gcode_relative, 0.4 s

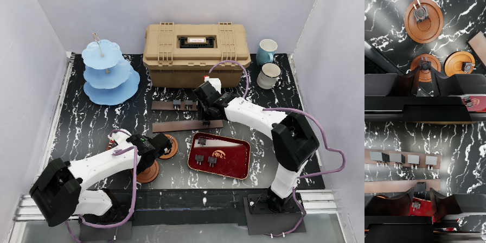R 353 -87 75, 58 -1 -82, 0 -100 1, 46. L 167 196 59, 40 38 -83, 72 -69 3, 31. Camera -164 50 946, 49 -3 -87, -5 -100 0

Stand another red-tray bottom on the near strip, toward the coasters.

T1 G91 G1 X-44.6 Y9.0 Z-7.3 A0.1 B0.3 C-7.6 S52.3
T2 G91 G1 X-2.5 Y-7.5 Z6.8 A-3.1 B3.3 C-10.2 S20.1
